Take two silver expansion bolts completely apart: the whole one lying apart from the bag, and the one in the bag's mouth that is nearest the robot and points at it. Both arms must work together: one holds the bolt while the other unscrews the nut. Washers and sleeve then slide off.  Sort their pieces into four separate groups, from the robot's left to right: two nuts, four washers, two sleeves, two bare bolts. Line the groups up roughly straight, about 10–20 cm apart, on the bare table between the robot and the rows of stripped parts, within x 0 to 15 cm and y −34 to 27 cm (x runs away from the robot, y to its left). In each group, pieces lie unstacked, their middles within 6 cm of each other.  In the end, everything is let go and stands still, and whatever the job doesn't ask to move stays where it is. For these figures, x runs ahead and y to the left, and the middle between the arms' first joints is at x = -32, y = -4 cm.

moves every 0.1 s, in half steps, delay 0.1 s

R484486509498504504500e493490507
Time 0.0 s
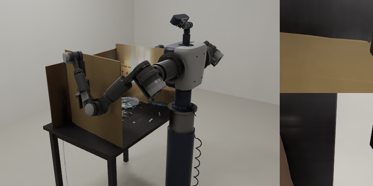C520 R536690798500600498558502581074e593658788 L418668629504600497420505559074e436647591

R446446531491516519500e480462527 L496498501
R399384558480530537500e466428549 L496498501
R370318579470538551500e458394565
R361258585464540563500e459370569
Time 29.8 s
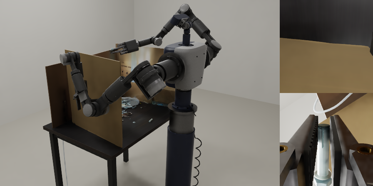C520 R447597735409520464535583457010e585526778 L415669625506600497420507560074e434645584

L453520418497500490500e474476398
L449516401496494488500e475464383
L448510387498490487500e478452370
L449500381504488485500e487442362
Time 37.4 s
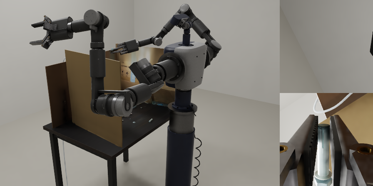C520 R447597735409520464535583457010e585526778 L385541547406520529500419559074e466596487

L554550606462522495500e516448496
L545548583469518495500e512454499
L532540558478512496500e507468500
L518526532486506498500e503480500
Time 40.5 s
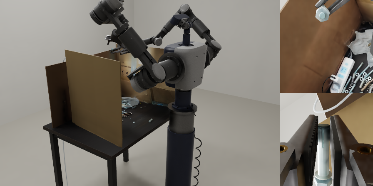C520 R447597735409520464535583457010e585526778 L455584713473553580590543502074e454522569

hold
L499504508498500501500e491508511
L498516528496504505500e464530536
L495528548496508508500e439558559
L491534556497506507500e429578569
L486532552e437580563
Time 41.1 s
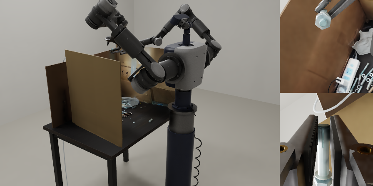C520 R447597735409520464535583457010e585526778 L453587719472553580588548499074e447528576

L490524534e458558540
L498512514e482526516
L500504503
hold
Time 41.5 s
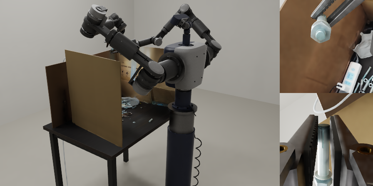C520 R447597735409520464535583457010e585526778 L451590725473554580588548498074e439539584

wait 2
L500498500501500502491
L500498500501500502491
L500498500500500500481
L500498500500500500481e508490497
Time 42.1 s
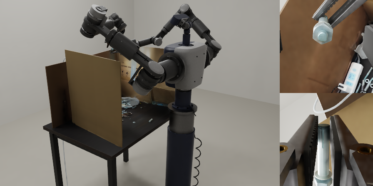C520 R447597735409520464535583457010e585526778 L451590725473553580588548498062e439538584

L500500500500500500481e508490497
L500500500498500501481
L500500500500500500481
L500500500500500500481
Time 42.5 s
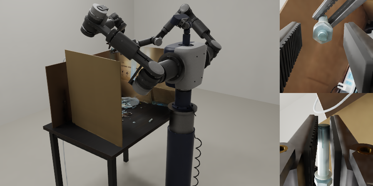C520 R447597735409520464535583457010e585526778 L451590725473554580588548498030e440537583

L500500500500500500483
L500500500500500500486
L500500500500500500488
L500498500500500500493
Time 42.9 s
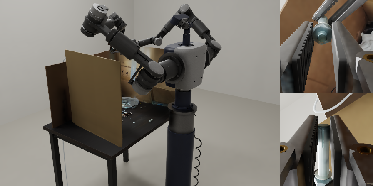C520 R447597735409520464535583457010e585526778 L451590725473554580588548498015e440537583

L500500500512476465493
L500500500525452428493
L500502500527448421490
L500500500528448419490
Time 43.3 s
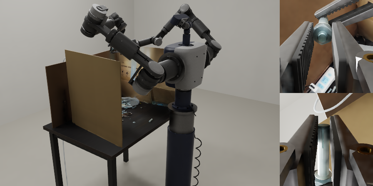C520 R447597735409520464535583457010e585526778 L451590725472553580596513524015e440538584

L502500499528448419490
L500500500527448421490e502498499
L501500502527448421490e504496499
L500498500527448421490
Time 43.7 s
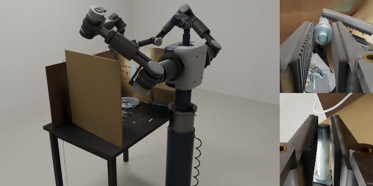C520 R447597735409520464535583457010e585526778 L451590725473553580565449556015e438540584

L502500499527450421490
L500502500526450420490
L500500500526448420490e501498502
L500500500526448420490e504492499
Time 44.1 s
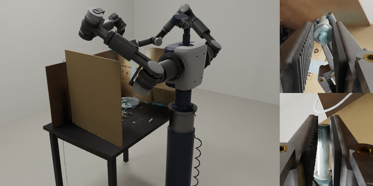C520 R447597735409520464535583457010e585526778 L451590725473553580496416554015e437542584

L500498500526448423490
L500500500527448421490
L500502500527448421490
L500500500526448420490e502498499
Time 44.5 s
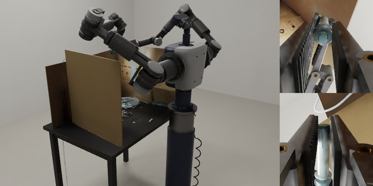C520 R447597735409519464535583457010e585526778 L451589725473553580429433520015e437542584

L503500500526448420490e503494498
L499500498527448421490
L500500500527448421490
L500502500526448420490
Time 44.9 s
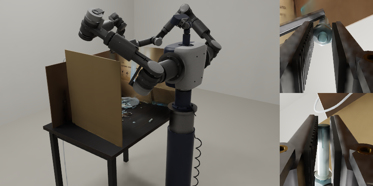C520 R447597735409519464535583457010e585526778 L451589725472553580404490474015e437542585

L500500500526448420490e503494498
L500500500527448421490e506488495
L499498498527448421490
L502500499527448421490
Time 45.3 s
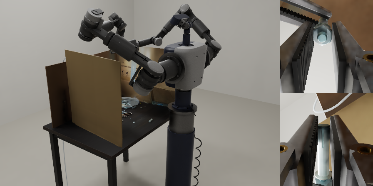C520 R447597735409520464535583457010e585526778 L451590725473553580437553443015e436543585

L500500500526448420490e502496499
L501500502526450420490e505492497
L497500500526448423490
L500500500527448421490
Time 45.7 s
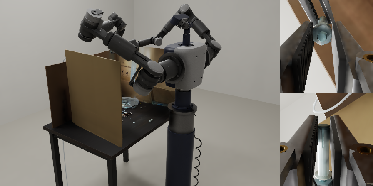C520 R447597735409520464535583457010e585526778 L451590725473554580508584446015e436543585

L502498499516472457490
L502500499501496494490
L500500500
hold
